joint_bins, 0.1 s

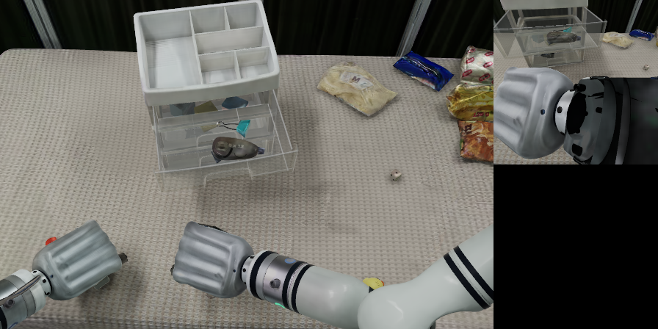R joints 61 -103 5 -106 -46 48 -94, 262 58 48, 1 0 -100, 15 99 0, 36, tips -23 100 114, -41 131 138, -36 84 80, -50 86 65, -64 81 48. L joints -40 -86 32 -101 72 82 66, 263 249 11, 10 10 -99, 69 -72 0, 29, tips -3 96 118, 16 122 145, 18 85 84, 34 85 74, 52 85 66. Camera 2 -1 712, 57 2 -82, 5 -100 1

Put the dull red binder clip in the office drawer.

124 123 126 138 118 124 135 128 128 128 128 128 128 128 128 128 128 128 128 128 128 128 128 128 128 128 128 128 128 128 39 128 128 128 128 128 128 128 128 128 128 128 128 128 128 128
